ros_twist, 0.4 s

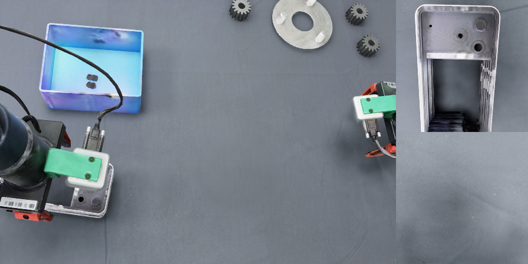R 372 -252 64, -1 19 -98, 100 -2 -1, 93. L 291 289 145, -3 -18 -98, -98 21 -1, 93. Camera 163 197 696, 31 -19 -93, -9 -98 17

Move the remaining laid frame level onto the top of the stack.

finished: true
